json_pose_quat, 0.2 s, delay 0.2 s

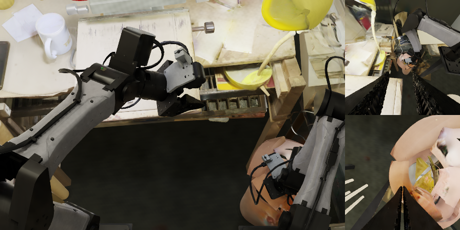R 227 -294 -298, 24 7 -97, 40 -92 3, 5. L 281 -24 191, 14 -83 -54, -99 -15 -3, 49. Camera -114 7 854, 46 3 -89, 2 -100 -2
{"right": {"position": [0.227, -0.294, -0.298], "rotation": [0.012, -0.971, -0.204, -0.126], "gripper": 0.005}, "left": {"position": [0.281, -0.024, 0.191], "rotation": [0.302, 0.662, -0.576, 0.372], "gripper": 0.049}}

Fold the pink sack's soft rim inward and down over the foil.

{"right": {"position": [0.232, -0.297, -0.329], "rotation": [0.005, -0.968, -0.209, -0.138]}, "left": {"position": [0.281, -0.024, 0.190], "gripper": 0.050}}
